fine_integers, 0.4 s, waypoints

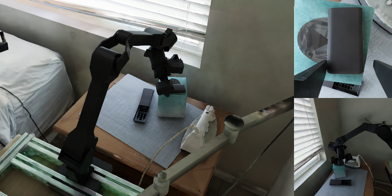R 452 -81 148, 11 -22 -97, -84 -53 2, 65. Camera -325 -394 934, 63 32 -71, 45 -89 0
45246,-8144,14843,26179,-14359,3084,6456

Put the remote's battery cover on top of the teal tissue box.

44577,-8032,18173,26284,-14263,2998,6475
